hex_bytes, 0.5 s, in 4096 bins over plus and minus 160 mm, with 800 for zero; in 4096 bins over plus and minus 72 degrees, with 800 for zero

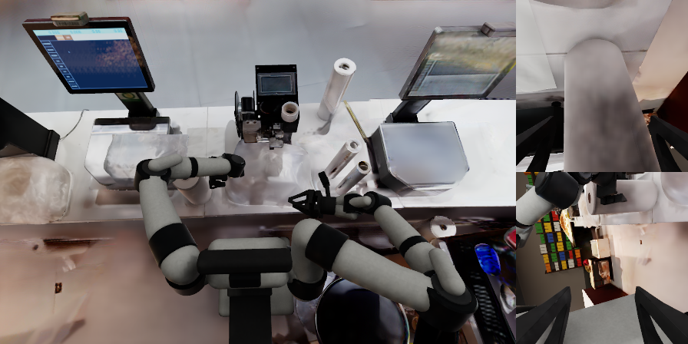R 113 848 208, -92 35 17, 34 94 -7, 57. L -203 1047 363, -47 86 -19, 13 -15 -98, 82. Camera 1208, -1 94 35, 100 1 0

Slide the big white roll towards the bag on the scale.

80080080080080080059B847654B4662380D5FE16E
